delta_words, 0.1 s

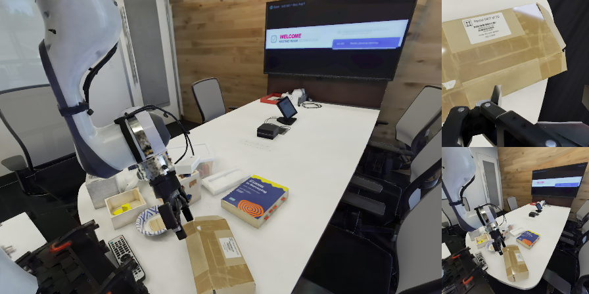R -104 451 423, 39 87 -30, -5 -31 -95, 88. Camera 626, -1 44 90, 100 3 0

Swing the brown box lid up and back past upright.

R left 36 down 33 near 4 tipnear 2 ccw 12 tipleft 7
